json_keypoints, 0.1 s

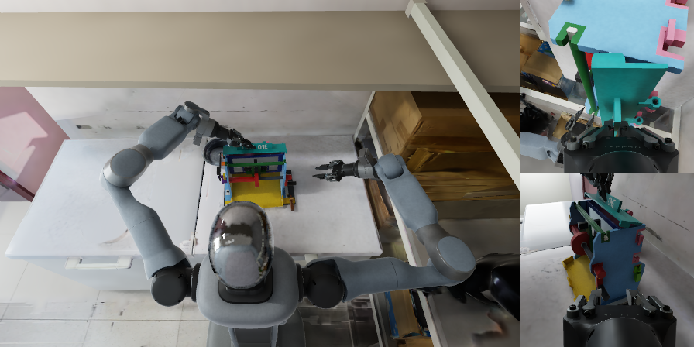R 477 -269 225, 30 78 -55, 94 -35 0, 39. L 564 -5 291, -9 -87 -48, 96 5 -28, 7. Camera -174 -43 1177, 56 1 -83, 1 -100 -1
{"right": {"points": [441.6, -362.9, 291.1, 449.5, -258.9, 224.8, 504.9, -279.8, 225.0]}, "left": {"points": [574.3, 99.6, 348.6, 576.6, -4.3, 287.1, 550.6, -5.8, 294.6]}}

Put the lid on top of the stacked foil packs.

{"right": {"points": [441.6, -362.9, 291.1, 449.5, -258.9, 224.9, 505.0, -279.9, 225.1]}, "left": {"points": [574.8, 97.0, 348.5, 573.7, -7.2, 288.1, 554.5, -8.3, 293.6]}}
